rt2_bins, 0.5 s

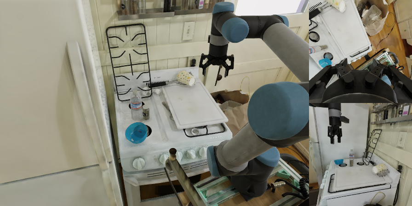R 350 -6 350, -4 -7 -100, -61 -79 8, 85. Camera -275 581 831, 71 -32 -62, -41 -91 0

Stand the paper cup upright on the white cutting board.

0 217 116 78 93 173 179 0
